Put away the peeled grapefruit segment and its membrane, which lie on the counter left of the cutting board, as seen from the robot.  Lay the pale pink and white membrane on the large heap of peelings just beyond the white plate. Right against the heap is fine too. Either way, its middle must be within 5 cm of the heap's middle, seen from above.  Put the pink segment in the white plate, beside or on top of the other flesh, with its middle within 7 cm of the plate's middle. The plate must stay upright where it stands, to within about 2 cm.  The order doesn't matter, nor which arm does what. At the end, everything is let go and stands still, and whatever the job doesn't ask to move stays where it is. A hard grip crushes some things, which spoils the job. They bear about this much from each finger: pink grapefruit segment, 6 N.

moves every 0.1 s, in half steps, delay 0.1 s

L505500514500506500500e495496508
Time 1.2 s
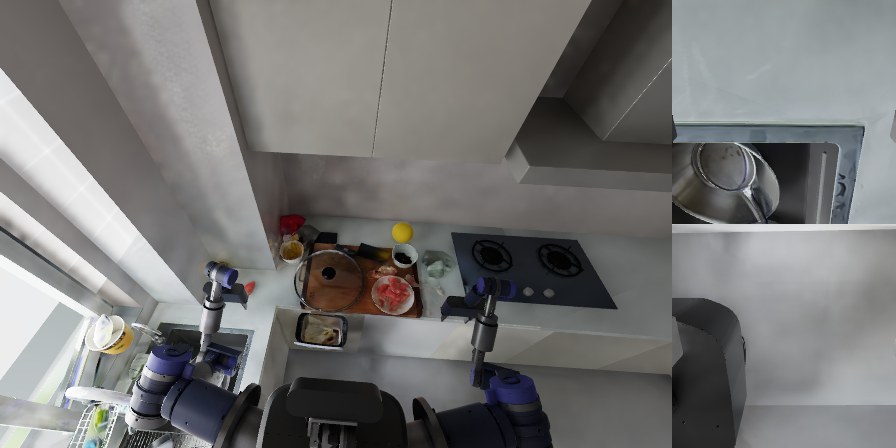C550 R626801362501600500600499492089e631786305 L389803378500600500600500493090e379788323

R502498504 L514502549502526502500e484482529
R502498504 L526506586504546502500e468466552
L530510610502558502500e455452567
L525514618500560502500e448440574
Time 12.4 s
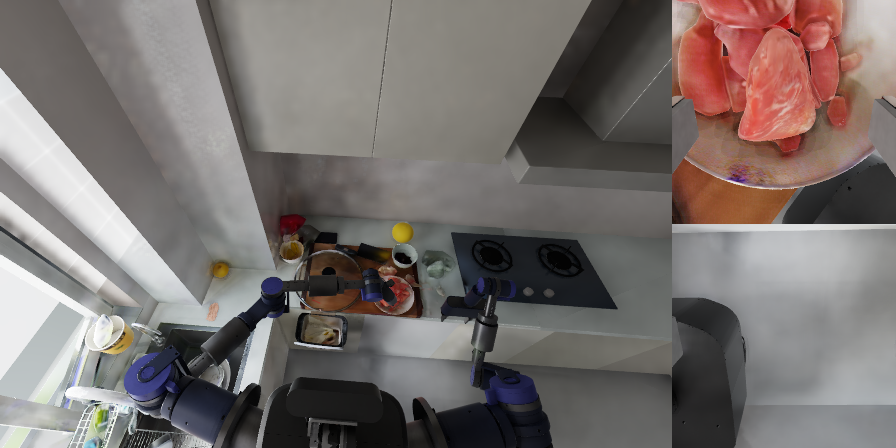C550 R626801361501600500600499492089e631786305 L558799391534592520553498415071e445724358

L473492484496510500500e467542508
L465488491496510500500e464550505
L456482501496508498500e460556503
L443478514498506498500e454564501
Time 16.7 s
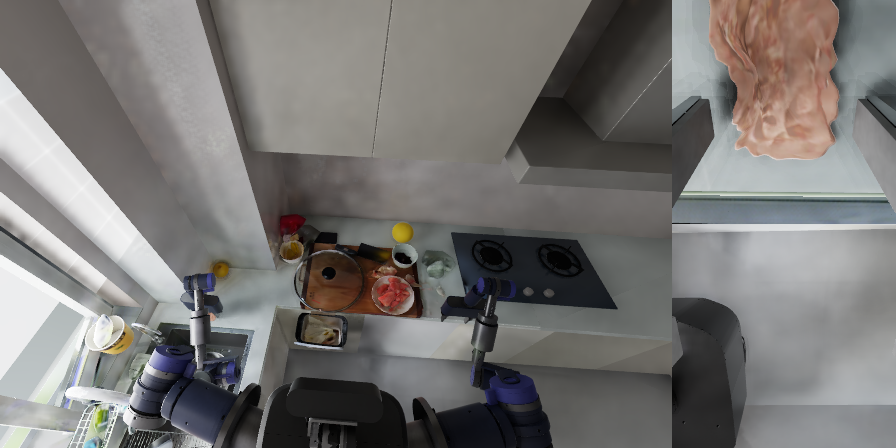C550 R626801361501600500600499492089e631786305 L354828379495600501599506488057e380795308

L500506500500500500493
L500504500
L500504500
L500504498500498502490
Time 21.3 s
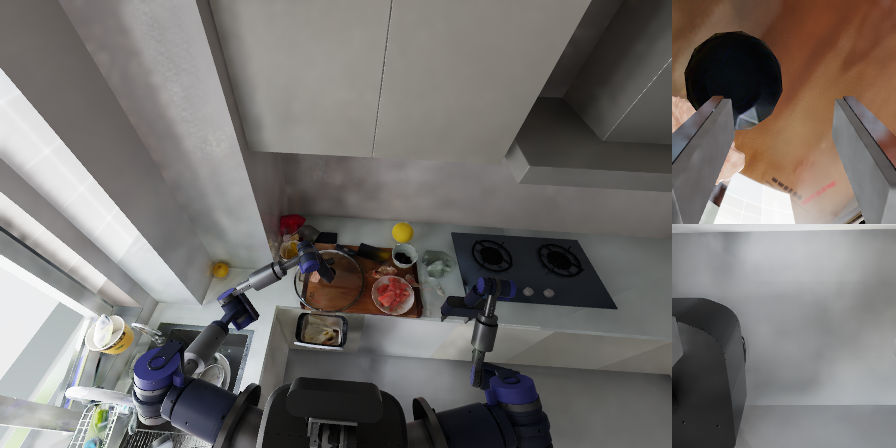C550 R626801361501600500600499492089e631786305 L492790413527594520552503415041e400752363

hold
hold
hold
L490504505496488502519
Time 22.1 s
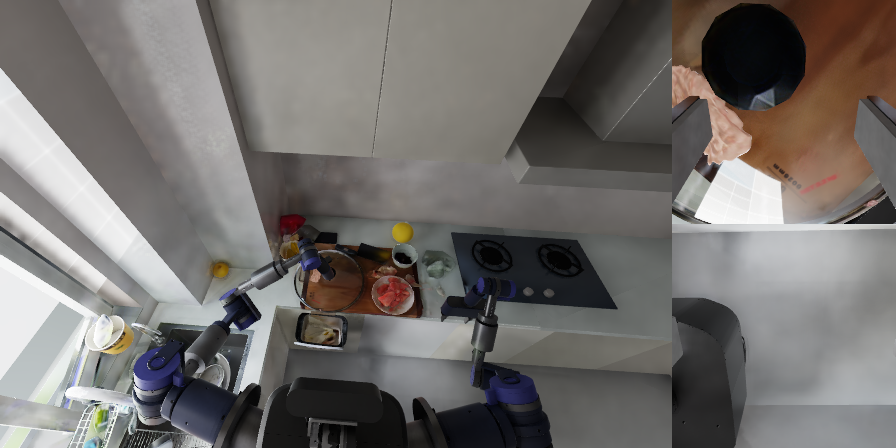C550 R626801362501600500600499492089e631786305 L488792415521596518564500423060e402752363

L479508509492478503500
L483508507492480503500
L483508509492480503500
L483506507494482504500
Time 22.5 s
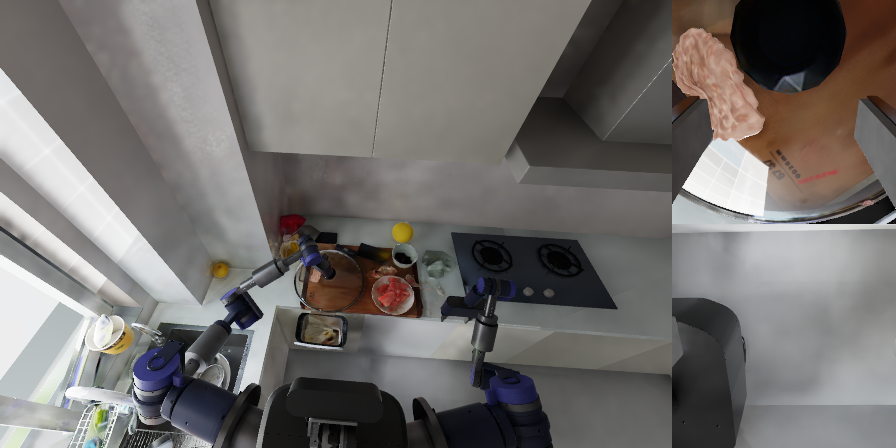C550 R626801362501600500600499492089e631786305 L484794417516598515576498435060e404751363

L486506505494484502500
L488506505494486502500
L488506505494488502500
L490504505496488500500
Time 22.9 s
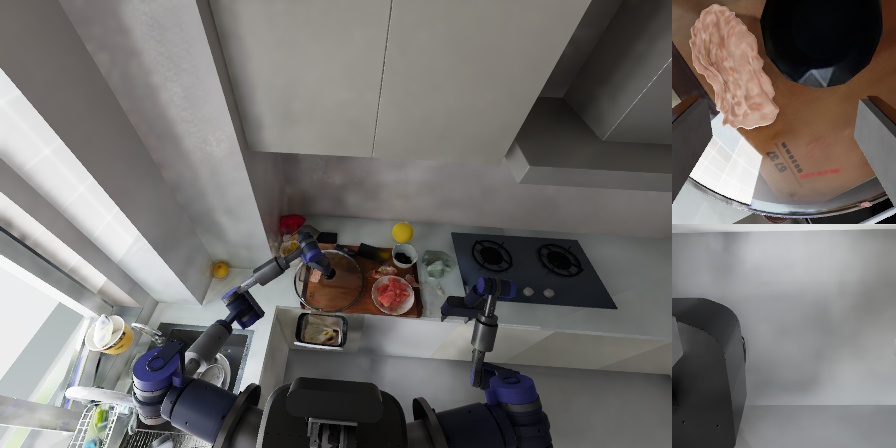C550 R626801362501600500600499492089e631786305 L481795418512598512583497445060e405750363

L492504505496488500500e508506495
L492504503496490502500e510504495
L494504502496492500500
L494502502498494500500
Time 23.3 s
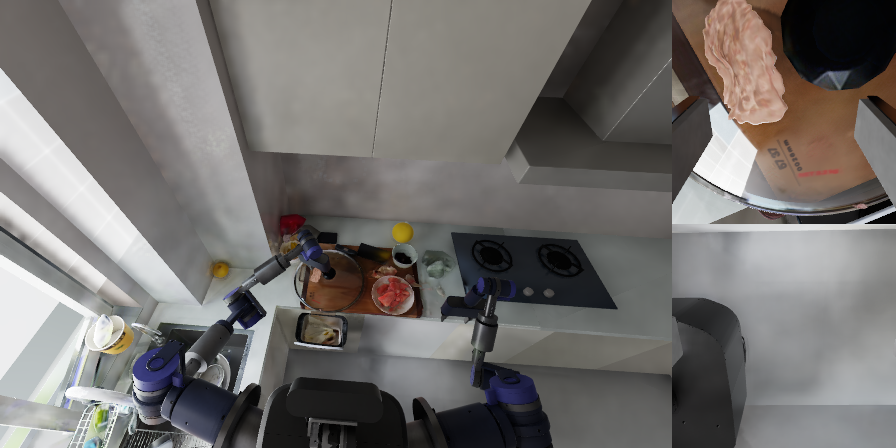C550 R626801362501600500600499492089e631786305 L479796419511599510587495451060e406750363

L494502502498494500500
L494502502496494500500
L494502502496494500500
L496502502498494500500
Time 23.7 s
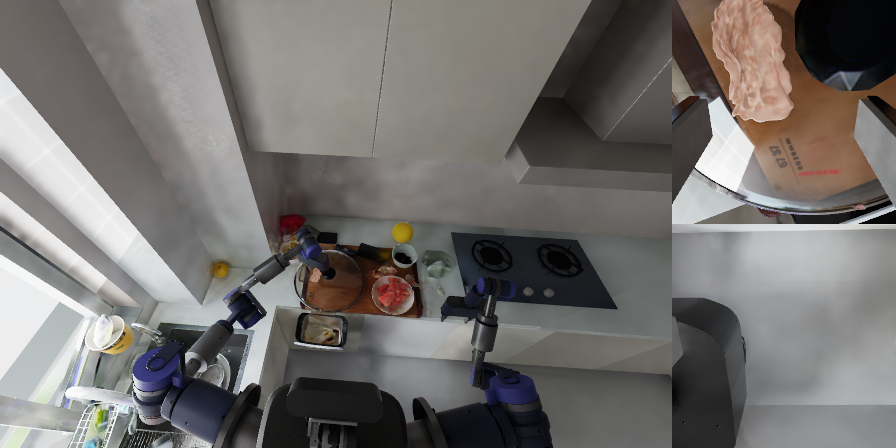C550 R626801362501600500600499492089e631786305 L478796420511599509589494456060e406750363

L496502502498494500500
L496502502
L496502502498496502500
L496502502498494502500
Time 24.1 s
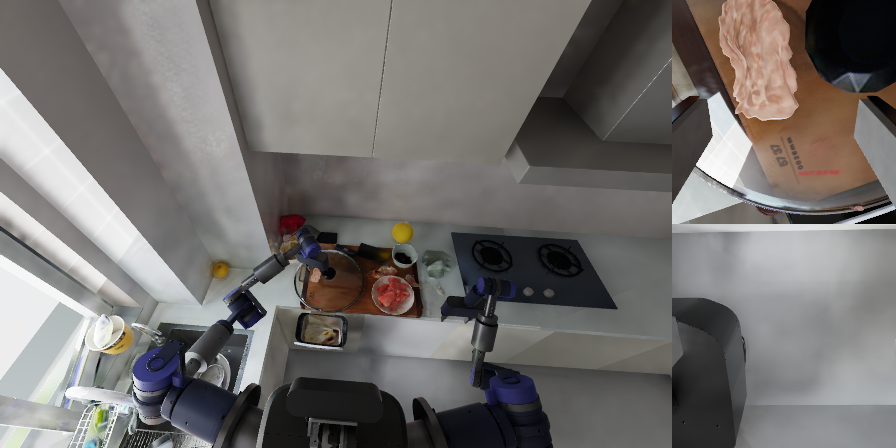C550 R626801362501600500600499492089e631786305 L477797420510599508591494459060e406750363

L496502502
L496502502498496500500
L496502502
L496502502498496500500
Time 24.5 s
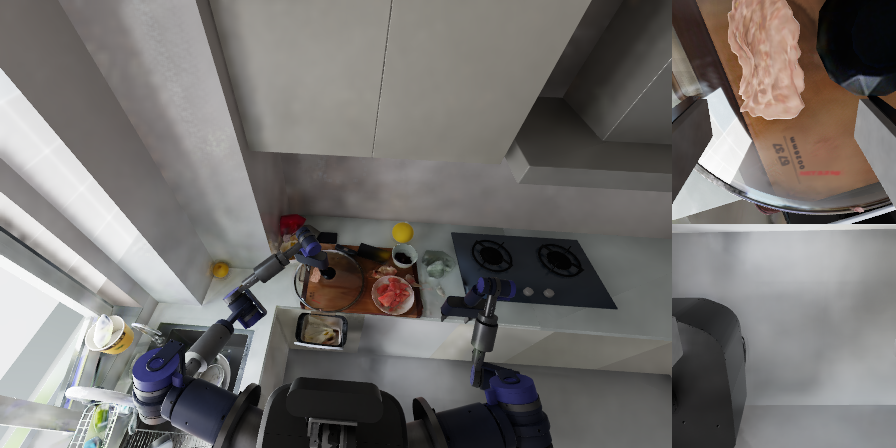C550 R626801362501600500600499492089e631786305 L476797421510599507592494462060e406750363

L496502502498494500500
L496502502
L498502500498498500500
hold
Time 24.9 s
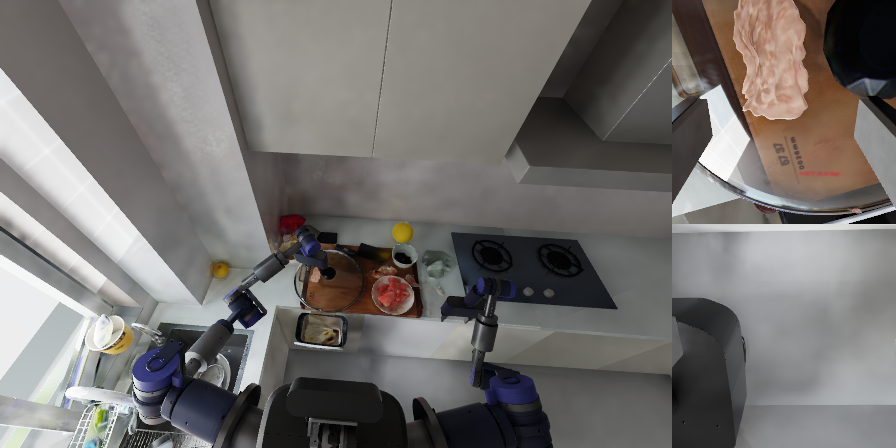C550 R626801362501600500600499492089e631786305 L475797421510599506593493465060e406750364

hold
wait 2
L494510494500500498500
L491518489500502496500
L489522487
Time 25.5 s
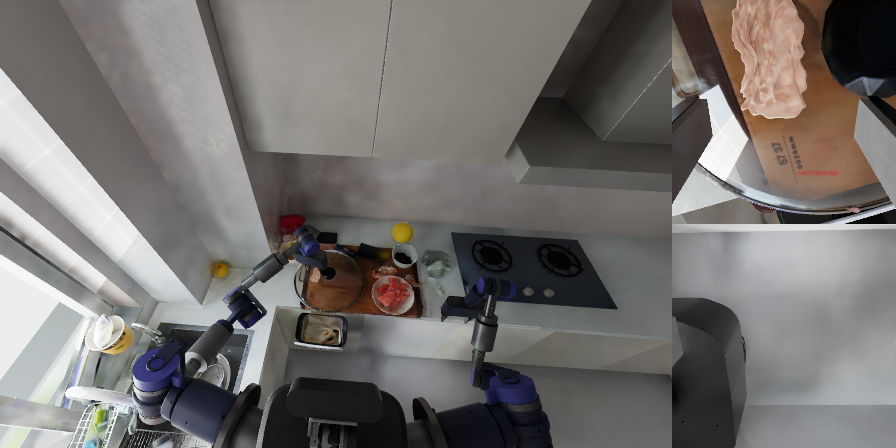C550 R626801362501600500600499492089e631786305 L475798420511599506593492465060e405751363

L489520489500502496500
L491516491
L493514491500502496500
L495514492
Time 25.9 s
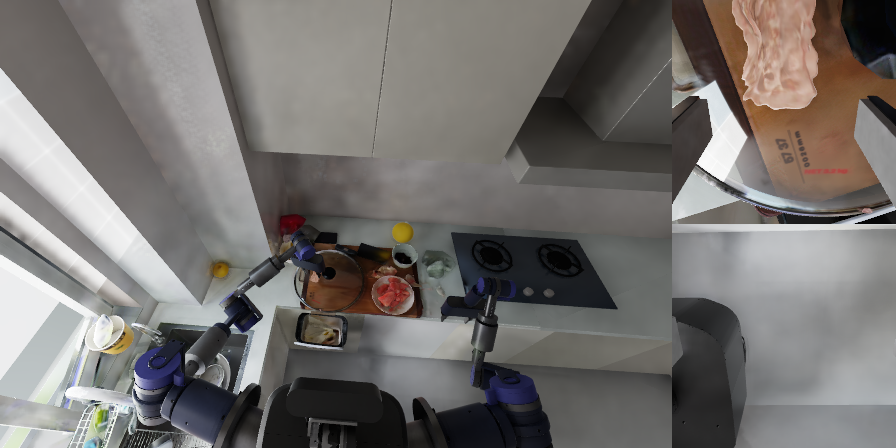C550 R626801362501600500600499492089e631786305 L473802418514599506593489464060e401755361

L494510494
L498510498
L500512500
L500512498
